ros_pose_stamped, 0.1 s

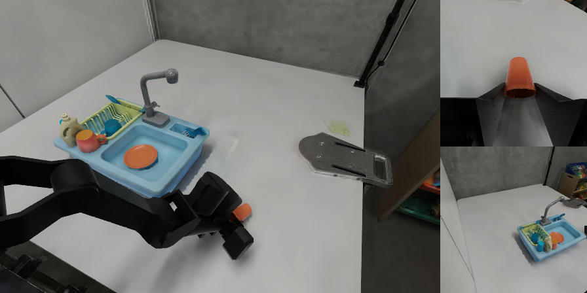R 491 -280 27, 63 -36 -69, -50 -87 0, 38. Camera 206 -359 576, 65 28 -71, 40 -91 1
pose: {position: {x: 0.4908, y: -0.2797, z: 0.0274}, orientation: {x: 0.889, y: -0.236, z: 0.378, w: 0.101}}
gripper: {position: 0.0378}

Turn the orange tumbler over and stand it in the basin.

pose: {position: {x: 0.4908, y: -0.2802, z: 0.0774}, orientation: {x: 0.894, y: -0.234, z: 0.375, w: 0.071}}
gripper: {position: 0.0329}
